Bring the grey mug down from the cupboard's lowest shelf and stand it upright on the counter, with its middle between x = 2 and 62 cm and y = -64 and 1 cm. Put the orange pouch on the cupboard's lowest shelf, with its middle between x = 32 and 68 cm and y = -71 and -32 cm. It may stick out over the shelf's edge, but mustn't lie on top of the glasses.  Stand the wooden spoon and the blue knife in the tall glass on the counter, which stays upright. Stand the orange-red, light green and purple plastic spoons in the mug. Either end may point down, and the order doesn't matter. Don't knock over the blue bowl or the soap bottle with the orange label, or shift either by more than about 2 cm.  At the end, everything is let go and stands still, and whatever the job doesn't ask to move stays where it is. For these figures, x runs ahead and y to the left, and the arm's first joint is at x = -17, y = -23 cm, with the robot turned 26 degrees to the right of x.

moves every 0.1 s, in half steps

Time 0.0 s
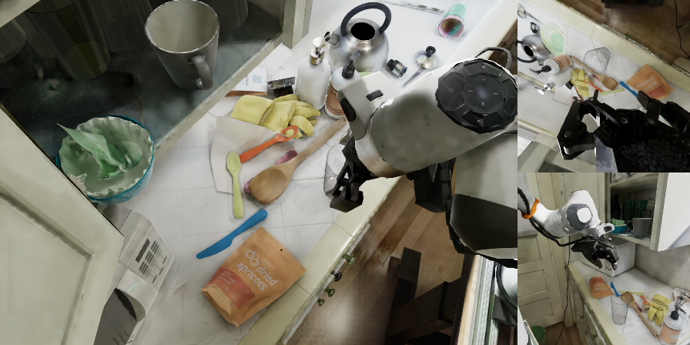C563 R529659332483594528470522407088e644551281

R482524501499498498460
R463548504499494498460
R446566507499492498460
R433580512497482495461
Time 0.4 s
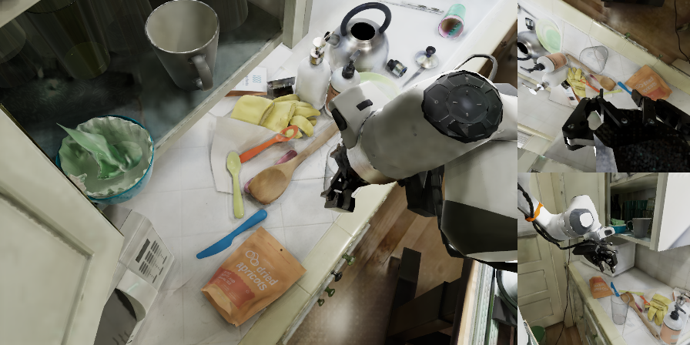C563 R527664331482595527473522406063e638550283

R426584516495476491470
R431570517495474491479
R431568520496466489488
R430568523495460487500
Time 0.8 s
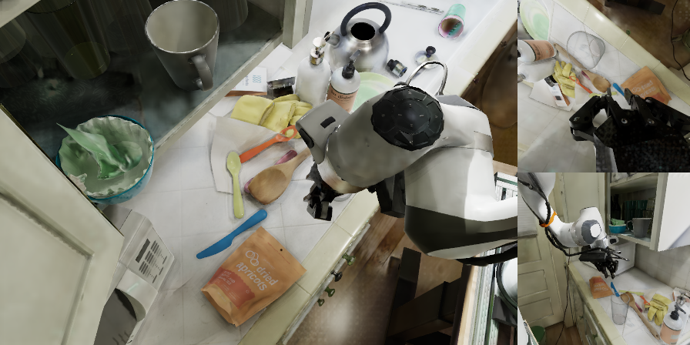C563 R519675331484596522486520403037e624549291

R428570524495454487500
R427574522493450488500
R426574520492448486500
R426574516490448487500
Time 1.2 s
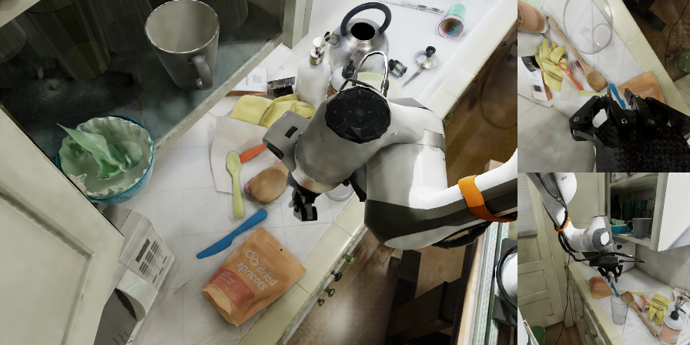C563 R512685332488598516511517402038e610551298

R424572517490450487500
R422570518489450486500
R432568519487454487500
R444564519487458487500
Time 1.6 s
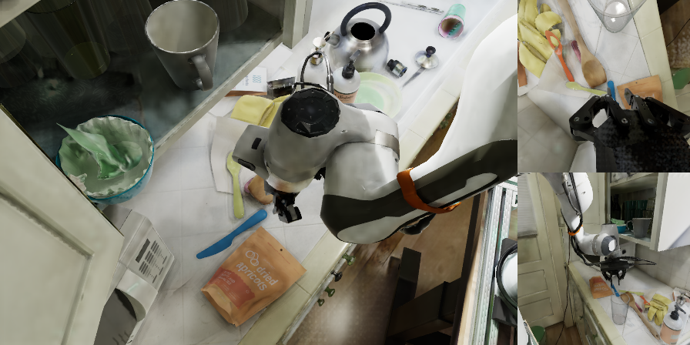C563 R504695333491599509535511407038e597556305

R457554518490464487500
R468544512491472489500
R475534508492476491500
R480526505490480492500
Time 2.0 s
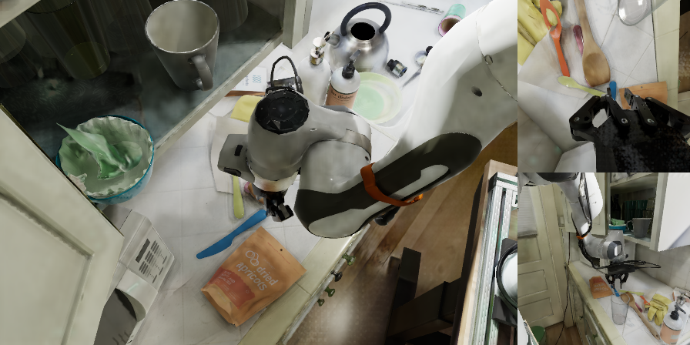C563 R500703335496600505548506413038e589561310

R484520505491484493500
R487518505492486495500
R489518504492488495500
R490518503494488494500
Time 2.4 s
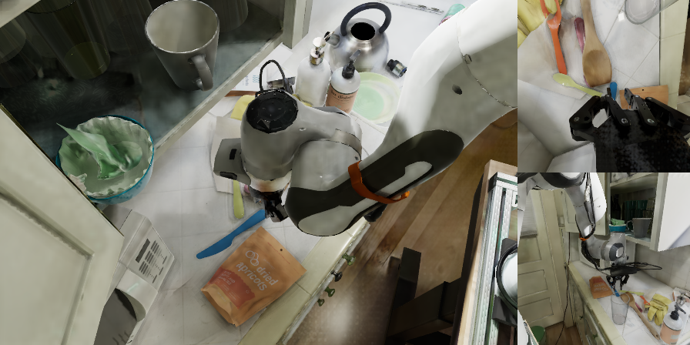C563 R500706335499600502554503416038e587564312

R490514503494490494500
R489508504495492496500
R489502504496494498500
R491498505
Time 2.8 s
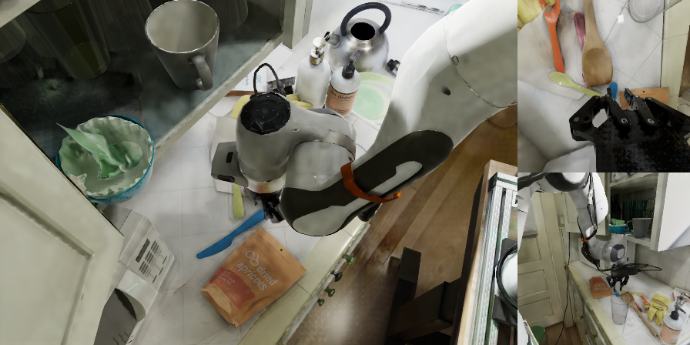C563 R499708335500600501556501417038e585565314

R491496505
R494496506
R494496506
R495498503
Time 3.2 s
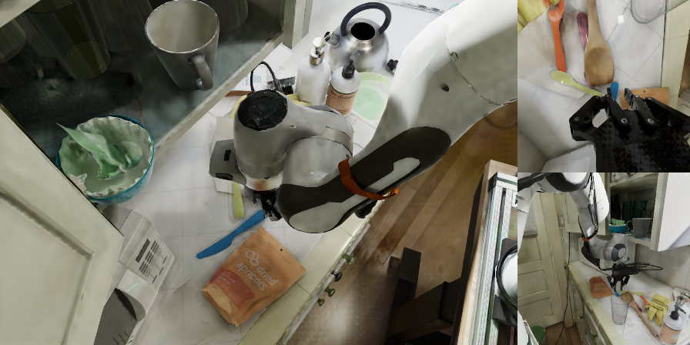C563 R499707336501600501557500418038e585565314

hold
hold
hold
hold
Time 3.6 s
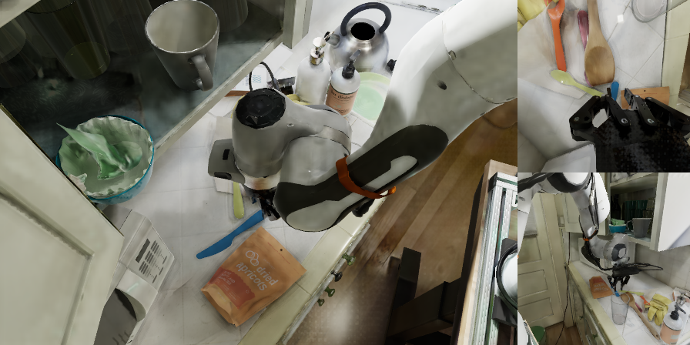C563 R498707335501600500558500418038e585566315

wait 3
R503514498
R502528496
R504536495
R501532497
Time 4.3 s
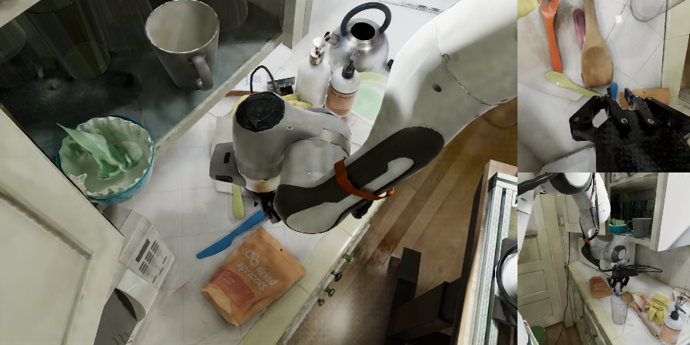C563 R500710335502600499558498418038e584567315

R496530500
R493526504
R491524505503502505500
R492524507503502505500
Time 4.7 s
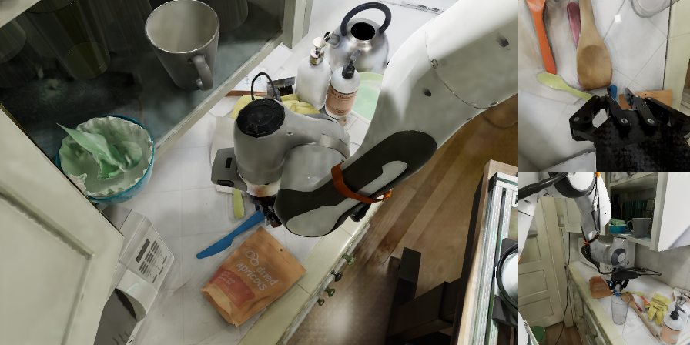C563 R500714334502600498557497418038e582568316

R491518508505502504500
R492518510505502504500
R492516510505502504500
R492516510505502504500
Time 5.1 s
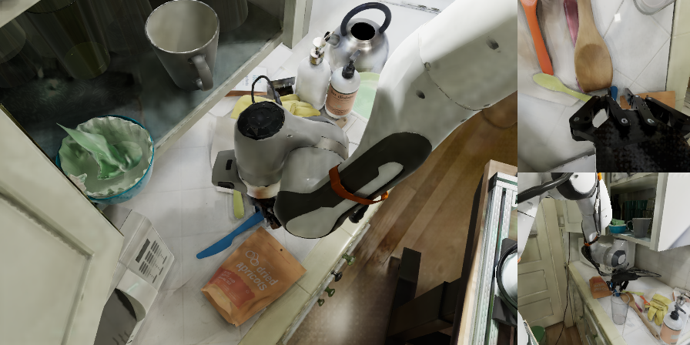C563 R500716334502600497557496418038e581569317

R492514510505502504500
R492512510505500504500
R492508510506500506500
R492506510508500505500
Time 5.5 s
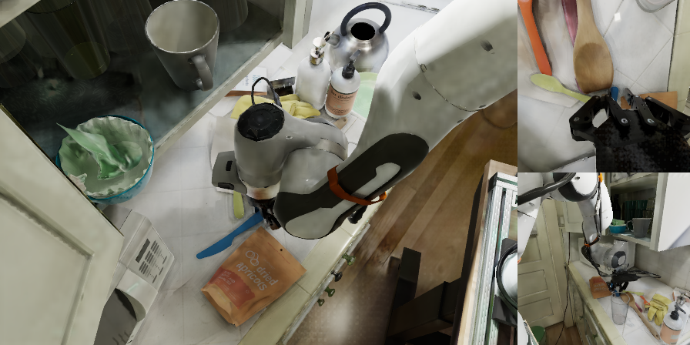C563 R500717334502600497557496418038e580570317

R493504509506500503500
R494504510506500503500
R495504508506502503500
R498504504
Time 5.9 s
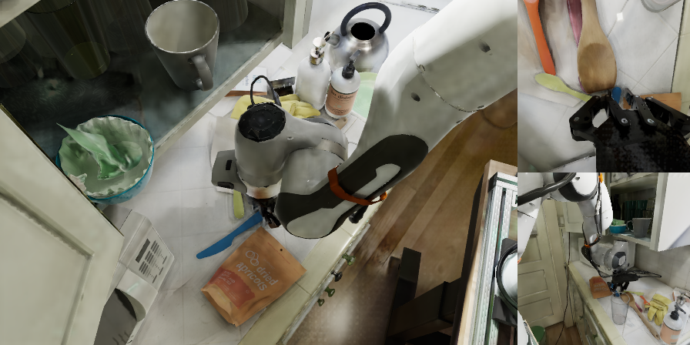C563 R499717335500600499557499418038e580570317

hold
hold
R503498498
R504498500
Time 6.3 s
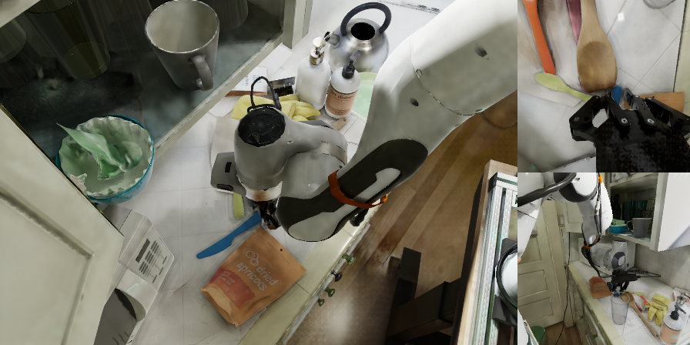C563 R498718335500600500557500418038e579570317

R504498500
R504498500
R504498500
R503496501
R503496501
R501496502
R501496502
R501496502
R501496502
R503496501
hold
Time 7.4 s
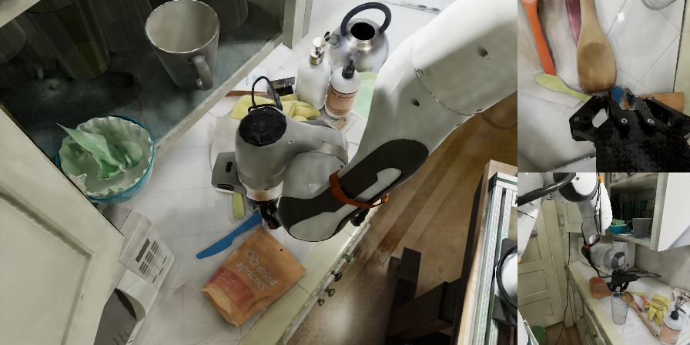C563 R499718335500600500557500418038e579570317

hold
R502500499499498498462
R500500500499500498462
R500500500499500498464
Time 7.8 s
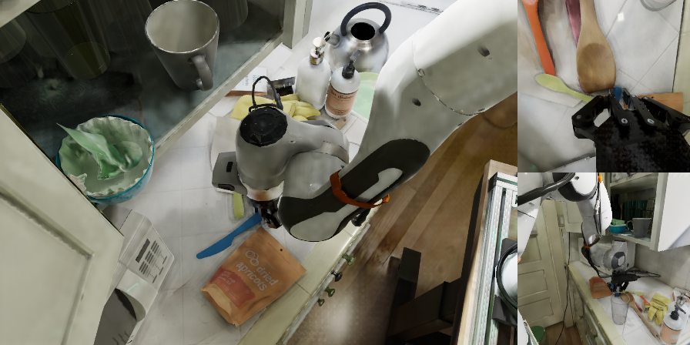C563 R499717335500600500557500418024e580570317

R500500500499500498473
R500500500499500498479
R500500500499500498479
R500500500499500498479
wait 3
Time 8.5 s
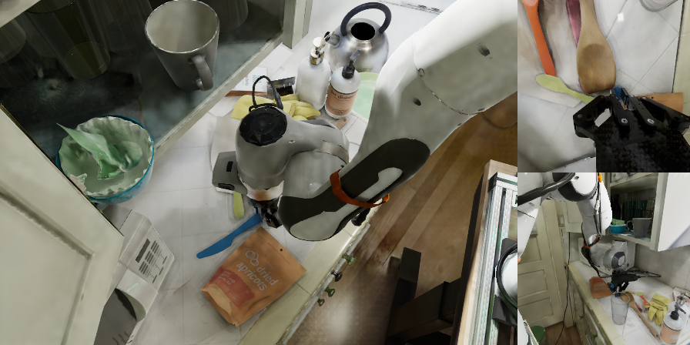C563 R499717335500600500556500417021e580570317

hold
hold
hold
hold
